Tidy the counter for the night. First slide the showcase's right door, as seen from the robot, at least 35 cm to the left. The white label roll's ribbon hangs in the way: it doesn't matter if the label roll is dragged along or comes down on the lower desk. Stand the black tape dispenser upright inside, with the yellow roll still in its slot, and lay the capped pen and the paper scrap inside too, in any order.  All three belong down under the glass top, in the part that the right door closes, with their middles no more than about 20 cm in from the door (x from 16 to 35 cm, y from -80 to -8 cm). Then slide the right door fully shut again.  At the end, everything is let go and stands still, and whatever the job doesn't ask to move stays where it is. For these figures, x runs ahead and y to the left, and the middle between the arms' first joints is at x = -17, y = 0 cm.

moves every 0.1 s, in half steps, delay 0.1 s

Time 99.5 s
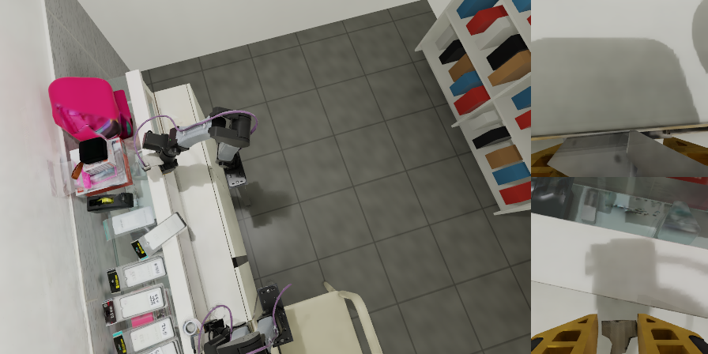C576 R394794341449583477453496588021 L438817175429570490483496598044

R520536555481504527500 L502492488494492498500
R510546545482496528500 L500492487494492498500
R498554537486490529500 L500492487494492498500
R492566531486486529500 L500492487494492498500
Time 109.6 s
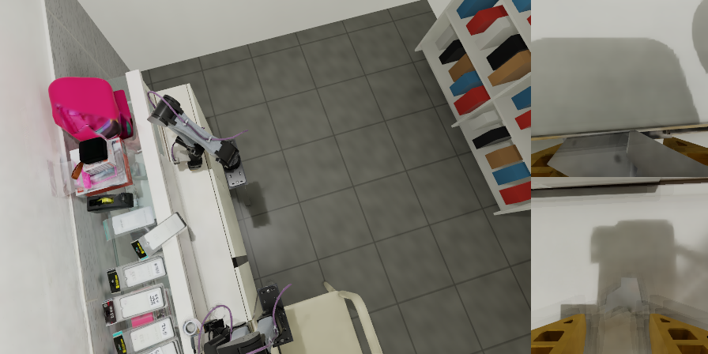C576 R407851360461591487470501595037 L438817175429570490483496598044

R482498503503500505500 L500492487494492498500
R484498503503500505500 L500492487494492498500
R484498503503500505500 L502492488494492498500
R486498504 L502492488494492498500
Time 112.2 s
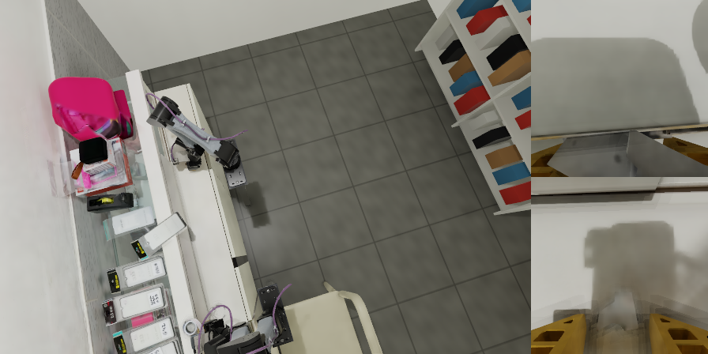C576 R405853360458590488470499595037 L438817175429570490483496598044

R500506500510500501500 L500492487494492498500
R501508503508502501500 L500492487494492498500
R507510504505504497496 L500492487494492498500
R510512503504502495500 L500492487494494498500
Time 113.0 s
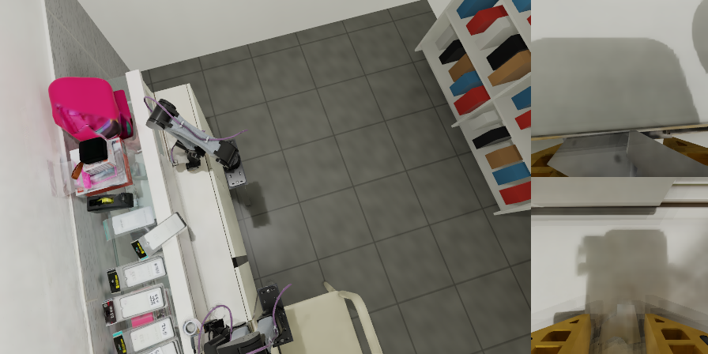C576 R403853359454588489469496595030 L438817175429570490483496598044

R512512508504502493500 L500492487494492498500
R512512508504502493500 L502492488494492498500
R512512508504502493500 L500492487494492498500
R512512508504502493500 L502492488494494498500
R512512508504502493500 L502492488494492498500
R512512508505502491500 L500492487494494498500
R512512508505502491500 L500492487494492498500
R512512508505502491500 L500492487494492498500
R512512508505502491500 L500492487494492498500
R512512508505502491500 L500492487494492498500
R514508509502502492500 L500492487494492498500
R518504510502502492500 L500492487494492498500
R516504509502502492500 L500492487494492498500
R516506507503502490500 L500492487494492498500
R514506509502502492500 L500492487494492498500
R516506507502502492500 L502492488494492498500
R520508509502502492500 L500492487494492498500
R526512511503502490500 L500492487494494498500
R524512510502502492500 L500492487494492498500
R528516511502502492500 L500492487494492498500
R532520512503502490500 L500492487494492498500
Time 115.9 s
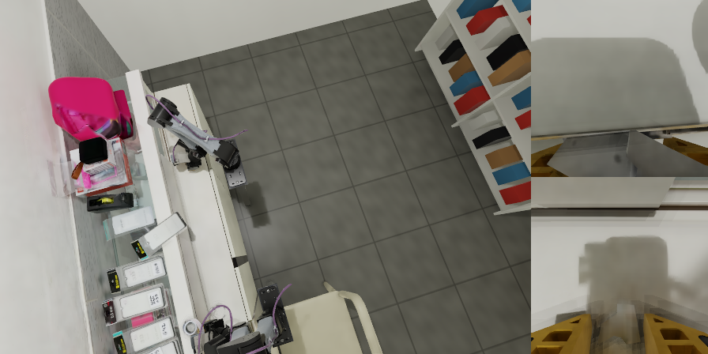C576 R403853359451586488468496595028 L438817175429570490483496598044

R532518511506504483494 L500492487494492498500
R532520511506504483500 L502492488494492498500
R532520511506504483500 L500492487494492498500
R532520511506504483500 L500492487494492498500
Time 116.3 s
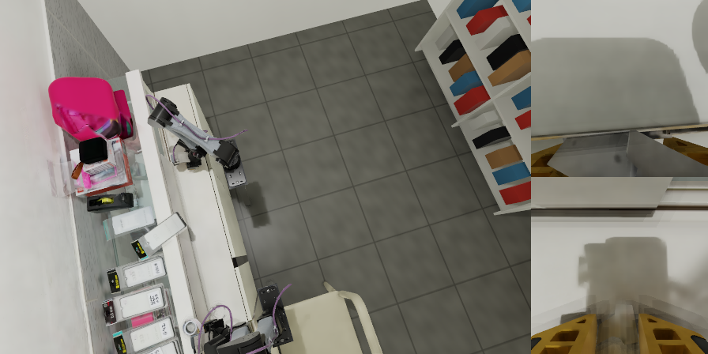C576 R403853360451586488468496595023 L438817175429570490483496598044

R532520511506504483500 L500492487494492498500
R532520511506504483500 L500492487494492498500
R532520511506504483500 L500492487494492498500
R532520511506504483500 L500492487494492498500
R532518511506504483500 L502492488494492498500
R532520511506504483500 L500492487494492498500
R532520511506504483500 L500492487494492498500
R532520511506504483500 L500492487494492498500
R532520511506504483500 L500492487494492498500
R532520511506504483500 L500492487494492498500
R532520511506504483500 L500492487494494498500
R532520511506504483500 L502492488494492498500
R532520511506504483500 L500492487494492498500
R532520511506504483500 L500492487494492498500
R532520511506504483500 L500492487494492498500
R532520511506504483500 L500492487494492498500
R532520511506504483500 L500492487494492498500
R532520511506504483500 L500492487494492498500
R532520511506504483500 L500492487494492498500
R532520511506504483500 L500492487494492498500
R532520511506504483500 L500492487494492498500
R532520511506504483500 L502492488494492498500
R532520511506504483500 L502492488494492498500
R532520511506504483500 L500492487494492498500
R532520511506504483500 L500492487494492498500
R532520511506504483500 L500492487494492498500
R532518511506504483500 L502492488494492498500
R532520511506504483500 L500492487494492498500
R532520511506504483500 L502492488494494498500
R532520511506504483500 L500492487494492498500
R532520511506504483500 L502492488494492498500
R532520511506504483500 L500492487494492498500
R532520511506504483500 L500492487494492498500
R532520511506504483500 L500492487494492498500
R532520511506504483500 L500492487494492498500
R532520511506504483500 L500492487494492498500
R532520511506504483495 L500492487494492498500
R532520511506504483495 L500492487494492498500
R532520511506504483500 L500492487494492498500
R532520511506504483500 L500492487494492498500
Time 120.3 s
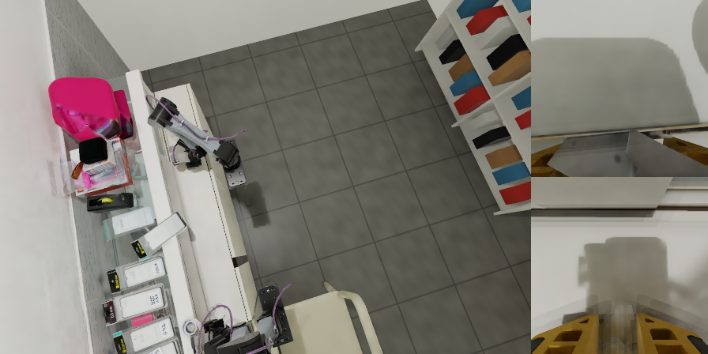C576 R403853360451586488468496595020 L438817175429570490483496598044

R532520511506504483500 L500492487494494498500
R532520511506504483500 L500492487494492498500
R532520511506504483500 L500492487494494498500
R532520511506504483500 L500492487494492498500
R532520511506504483500 L500492487494492498500
R532520511506504483500 L500492487494492498500
R532520511506504483500 L500492487494492498500
R532520511506504483500 L500492487494494498500
R532520511506504483500 L500492487494492498500
R532520511506504483500 L500492487494492498500
R523512507504504487500 L502492488494494498500
R515506507503504490500 L502492488494492498500
R507496504502504494500 L502492488494492498500
R501488504501504498500 L500492487494492498500
R496472511497502503500 L500492487494492498500
R494456517495500509500 L500492487494492498500
R489448528489494520500 L500492487494494498500
R488448530485488527500 L500492487494492498500
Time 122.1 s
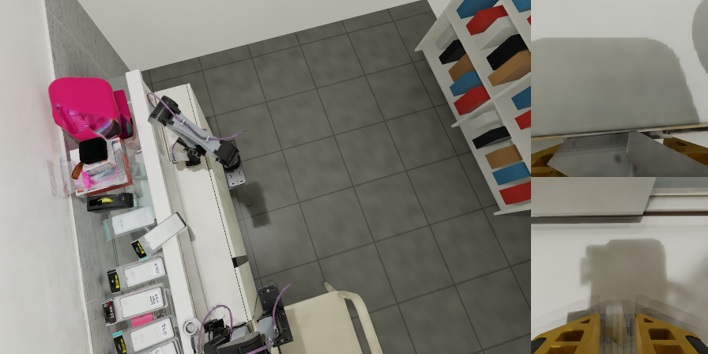C576 R401850363447584488471495596018 L438817175429570490483496598044

R496464511487484521500 L502492488494492498500
R494474494491484516500 L500492487494492498500
R500500500500500500500 L500492487494492498500
R500500500500500500500 L500492487494492498500
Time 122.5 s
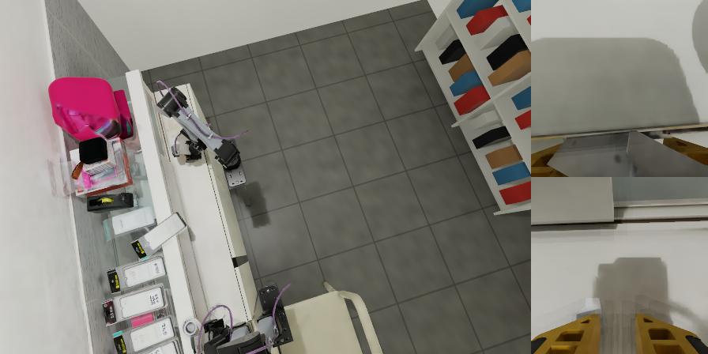C576 R402848366443581484471498596018 L438817175429570490483496598044

L500492487494494498500
L502492488494492498500
L502492488494492498500
R502496494501512490500 L500492487494492498500
R504494489502526480500 L500492487494492498500
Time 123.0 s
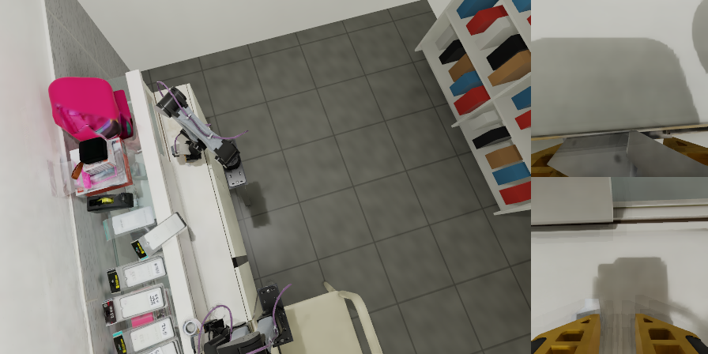C576 R402848366444581485472498596018 L438817175429570490483496598044

R502492486505538472495 L502492488494492498500
R505484491505548470495 L500492487494494498500
R510486501506558481500 L500492487494492498500
R520494504505566491500 L502492488494492498500
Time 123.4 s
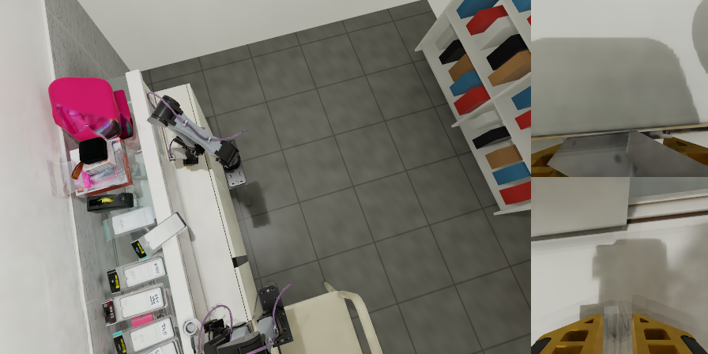C576 R401847361452588494485499599014 L438817175429570490483496598044

R528498505504568499500 L500492487494492498500
R522498505508570507500 L500492487494494498500
R508492509510570516500 L500492487494492498500
R498484512512570521500 L500492487494492498500
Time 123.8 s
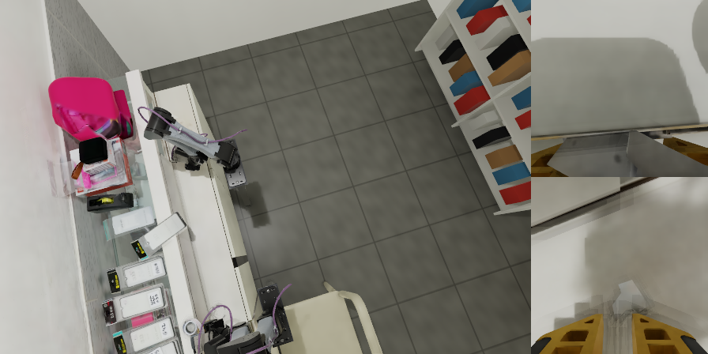C576 R407850357457590507511498599014 L438817175429570490483496598044

R497482516513572525500 L502492488494492498500
R501480517513574525500 L500492487494492498500
R506482515513576523500 L500492487494492498500
R510482516512576523500 L500492487494492498500
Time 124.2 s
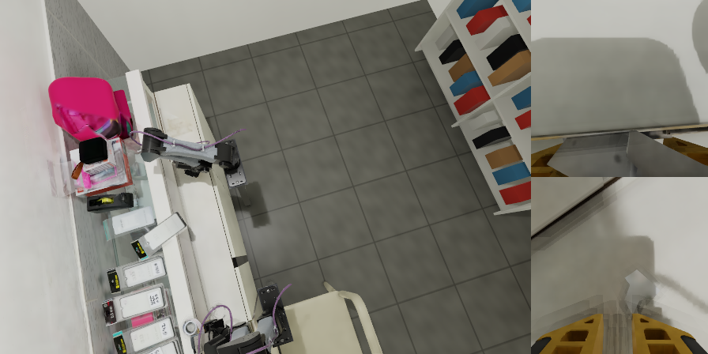C576 R408850354454586522537496593014 L438817175429570490483496598044

R510494522511560518500 L500492487494492498500
R509504530509544511500 L502492488494492498500
R510508533509530505500 L502492488494492498500
R513510530508520501500 L500492487494492498500
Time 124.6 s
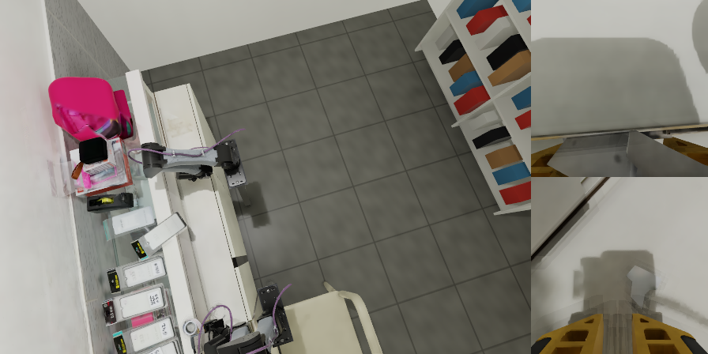C576 R408851353454583532555498584014 L438817175429570490483496598044

R509510524508514501500 L502492488494492498500
R506508521508512501500 L500492487494492498500
R502506520508510502500 L502492488494492498500
R500504519510508503500 L500492487494492498500
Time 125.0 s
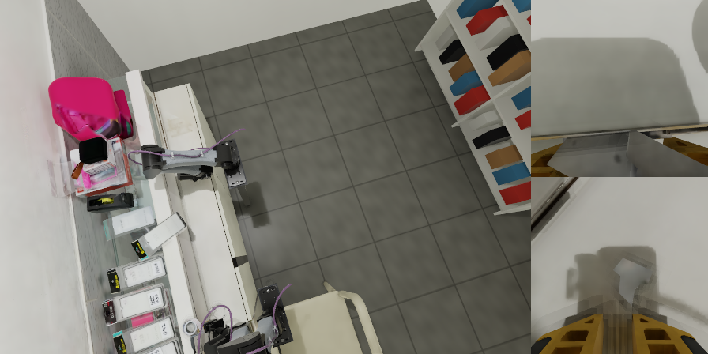C576 R409854354455583533557498582014 L438817175429570490483496598044

R503504518510508503500 L502492488494492498500
R503506516508508501500 L502492488494492498500
R504506514507506498500 L500492487494492498500
R508506513505506497500 L500492487494494498500
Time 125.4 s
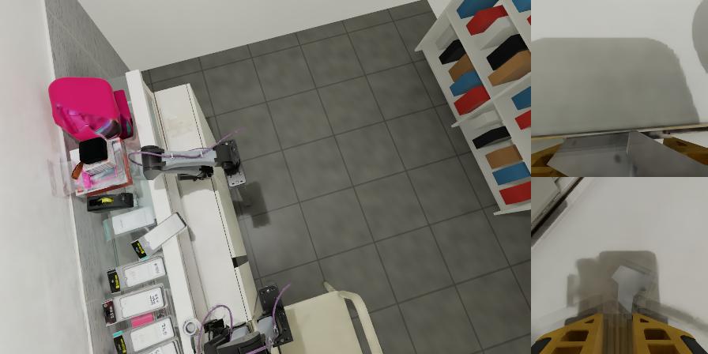C576 R408853355453581536559498581014 L438817175429570490483496598044

R511506512504504495500 L500492487494492498500
R511506512504504495500 L500492487494494498500
R511506510504504495500 L500492487494492498500
R511506510504504495500 L500492487494492498500
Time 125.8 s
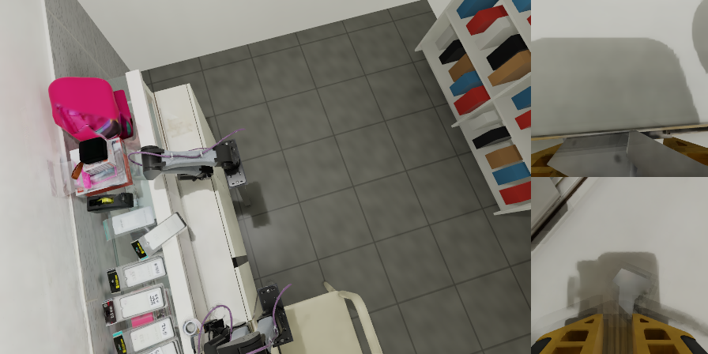C576 R408853355453581536559498581014 L438817175429570490483496598044

R511506510504504495500 L502492488494492498500
R511506510504504495500 L500492487494494498500
R515502513504504495500 L500492487494494498500
R517496518504504495500 L500492487494492498500
R517498518504504495500 L502492488494492498500
R518502516504502495500 L500492487494492498500
R515502513504500495500 L500492487494492498500
R511504512504500493500 L500492487494492498500
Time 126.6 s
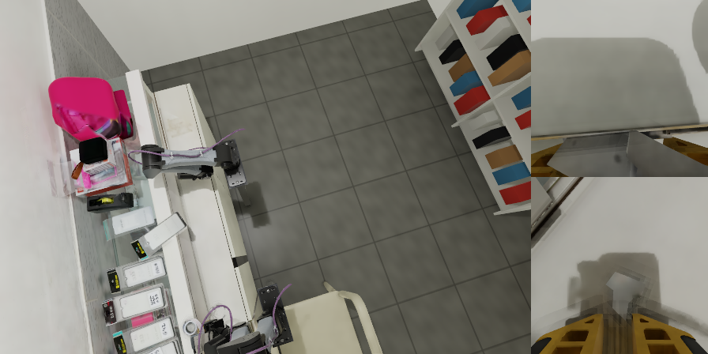C576 R408853356453580537560499580014 L438817175429570490483496598044

R504504520504500493500 L500492487494492498500
R494504525504500493500 L500492487494492498500
R495504522502498492500 L500492487494492498500
R493504516502496492500 L500492487494492498500
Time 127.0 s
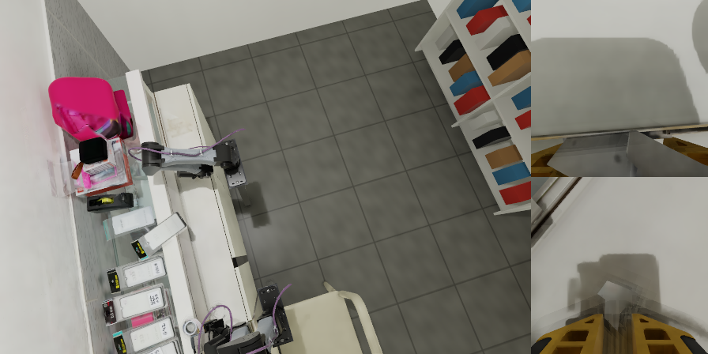C576 R407853359453580539562498578014 L438817175429570490483496598044

R490502511501494492500 L502492488494492498500
R486502512500496494500 L502492488494492498500
R486502510500496494500 L500492487494494498500
R489502509500494494500 L500492487494492498500
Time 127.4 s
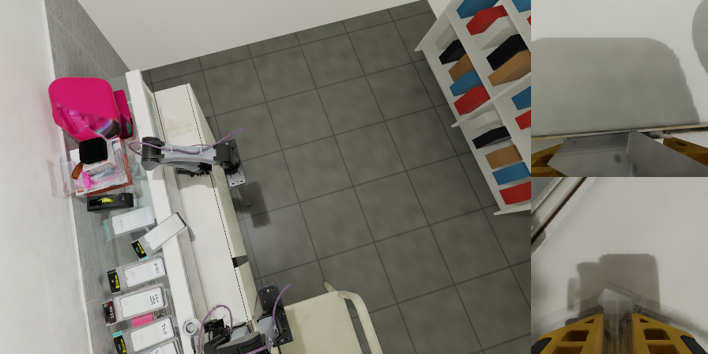C576 R405853361453579539562498578014 L438817175429570490483496598044

R488502511501494492500 L500492487494492498500
R486502512500496494500 L500492487494492498500
R486502510500496494500 L500492487494492498500
R494502504500496494500 L500492487494492498500
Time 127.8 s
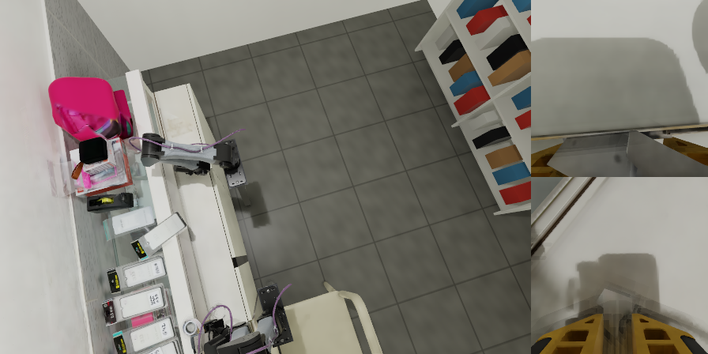C576 R403853363453579539562498579014 L438817175429570490483496598044

R497502501499496491500 L500492487494492498500
R500502500498496493500 L500492487494492498500
R500502500498496493500 L500492487494492498500
R500502500500496494500 L500492487494494498500
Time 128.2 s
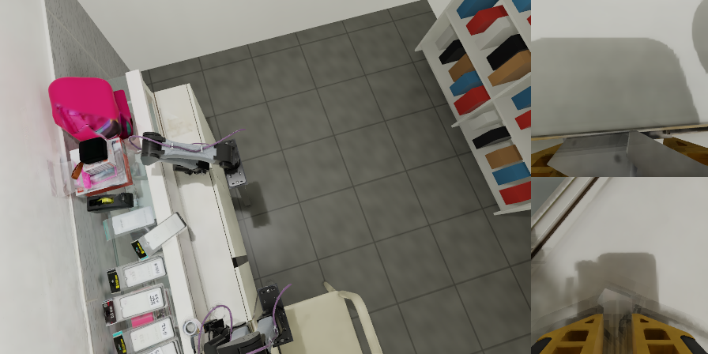C576 R403853363454580539561497579014 L438817175429570490483496598044

R499502502500496494500 L502492488494492498500
R500502500500496494500 L500492487494492498500
R500502500498496493500 L500492487494492498500
R490502511499494496500 L500492487494492498500
R480502523501492498500 L502492488494492498500
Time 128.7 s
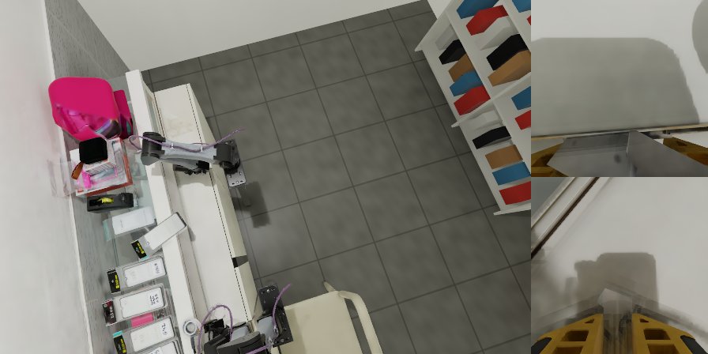C576 R403853363454580539561497579014 L438817175429570490483496598044

R470500532503490499500 L500492487494492498500
R468500534504488499500 L502492488494492498500
R467500531504484499500 L500492487494492498500
R467500529505484497500 L500492487494492498500
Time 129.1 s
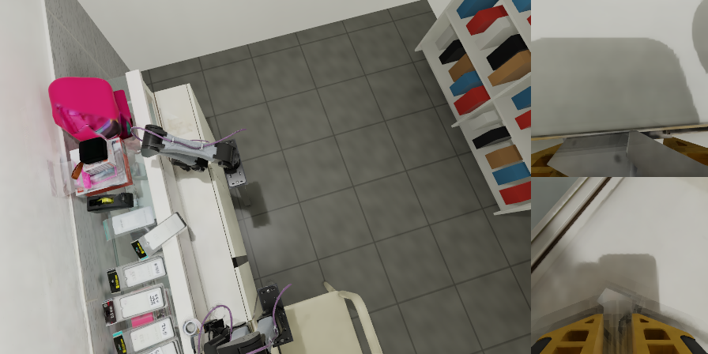C576 R399853369451578540560497580014 L438817175429570490483496598044

R469502530503484497500 L502492488494492498500
R467502529503482497500 L500492487494492498500
R474502523503474497500 L502492488494492498500
R479502514501466496500 L500492487494492498500
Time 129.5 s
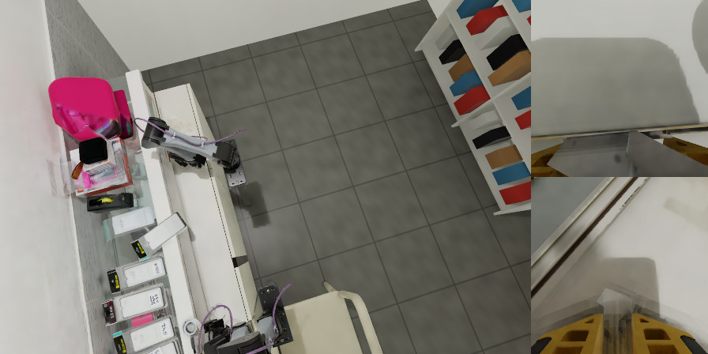C576 R394853375447575539557496582014 L438817175429570490483496598044

R483504507502460494500 L500492487494492498500
R482504505503456497500 L500492487494492498500
R480504502504454499500 L500492487494492498500
R482504498504452499500 L500492487494492498500
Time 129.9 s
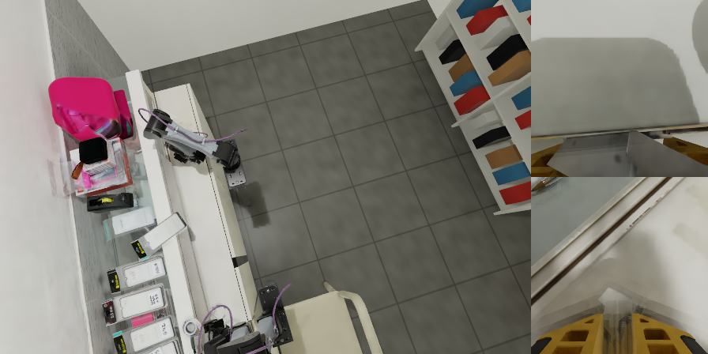C576 R391853377442575531543496590014 L438817175429570490483496598044

R483504494504452501500 L500492487494492498500
R482504492504452501500 L500492487494492498500
R489504490504464501500 L500492487494492498500
R489504488502464501500 L500492487494494498500
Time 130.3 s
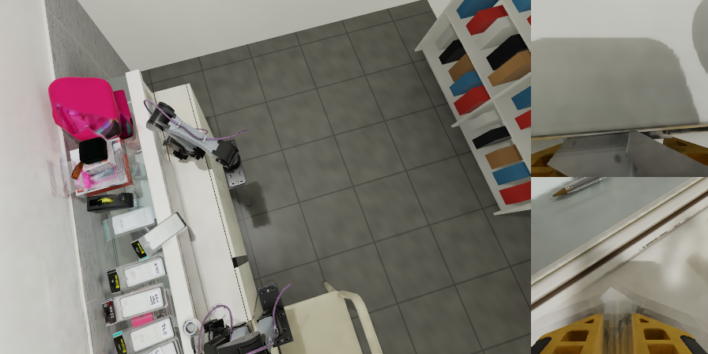C576 R388853379435573522527495596014 L438817175429570490483496598044

R489504488501462503500 L500492487494492498500
R492504491501468503500 L502492488494492498500
R490504491501466503500 L500492487494492498500
R489504488501464503500 L500492487494492498500
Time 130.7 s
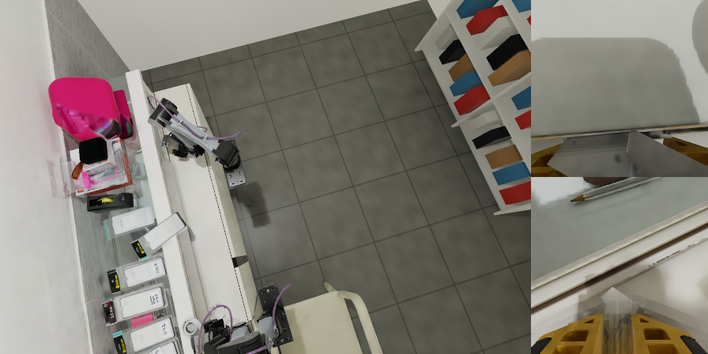C576 R386853379431571514514495599014 L438817175429570490483496598044

R492506487501468503500 L500492487494492498500
R498506487500478500500 L502492488494492498500
R504506487499484497500 L500492487494492498500
R506506487499490497500 L500492487494492498500
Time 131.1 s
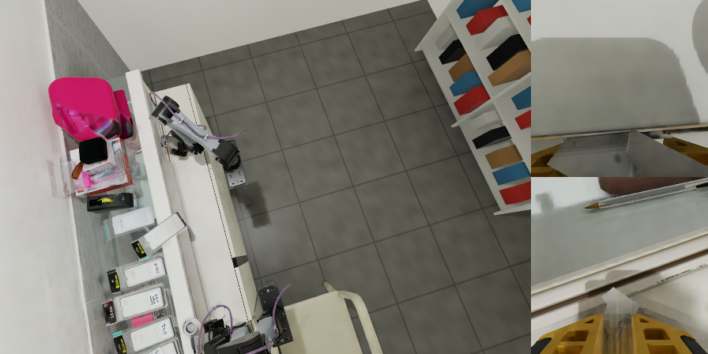C576 R384853379428569508505494600014 L438817175429570490483496598044

R508506490497492497500 L500492487494492498500
R508506490497492497500 L500492487494492500500
R509506492497494497500 L500492487494492498500
R508506494 L500492487494492498500
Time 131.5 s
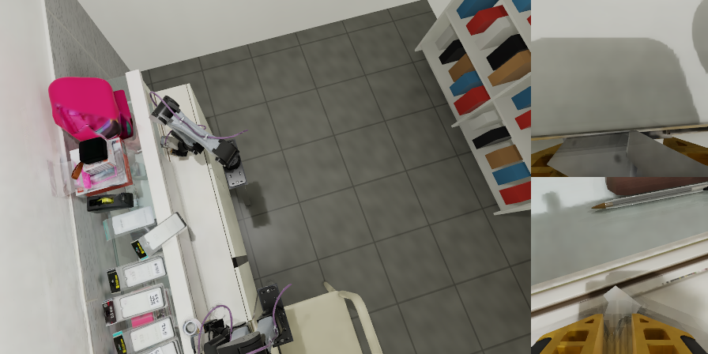C576 R384853378428569505502494600014 L438817175429570490483496598044

R508506494 L500492487494492498500
R506506496 L500492487494492498500
R505504497 L500492487494492498500
R503504499 L500492487494492498500
